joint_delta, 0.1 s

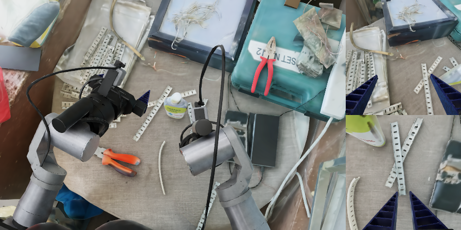R joints -36 -11 38 -91 -20 91 -71, 362 -24 42, 22 13 -97, 51 -86 0, 24. L joints 4 8 1 -119 14 54 96, 434 221 123, 80 -12 -59, -14 -99 2, 103. Camera 182 -12 1037, 23 10 -97, 40 -92 0

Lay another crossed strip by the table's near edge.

R499502500503500499499501
